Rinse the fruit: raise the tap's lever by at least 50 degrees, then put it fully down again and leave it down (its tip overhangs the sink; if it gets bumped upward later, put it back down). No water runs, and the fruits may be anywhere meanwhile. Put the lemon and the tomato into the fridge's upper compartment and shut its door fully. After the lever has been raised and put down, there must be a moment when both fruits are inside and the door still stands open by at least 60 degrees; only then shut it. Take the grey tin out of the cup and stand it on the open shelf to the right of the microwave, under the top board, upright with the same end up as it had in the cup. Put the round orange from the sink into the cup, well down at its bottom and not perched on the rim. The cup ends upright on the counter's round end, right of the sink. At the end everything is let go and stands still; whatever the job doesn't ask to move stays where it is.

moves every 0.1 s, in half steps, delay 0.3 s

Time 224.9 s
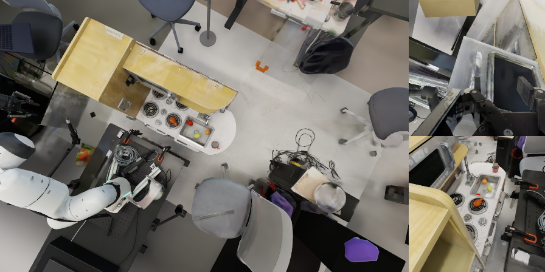C586 R269719305544589489496514599055e328633236

R614412502497484516500
R608440494500484513500
R600462488501484511500
R574482484502488507500
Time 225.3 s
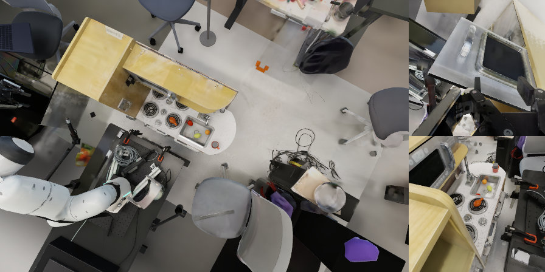C586 R281700311536593489487516598055e336624232

R574490482502490507500
R578490481502488507500
R589488482503488509500
R575490485504490507500
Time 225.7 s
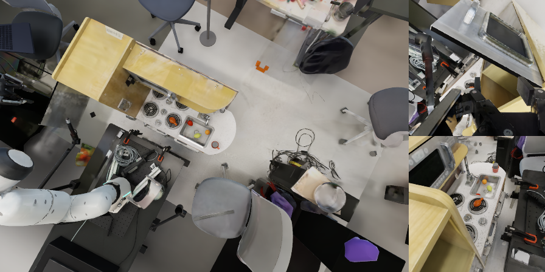C586 R294693311532594491480516597055e345616223

R581492480504490507494
R586494477504488507494
R597496476503488509500
R581498480504490507500
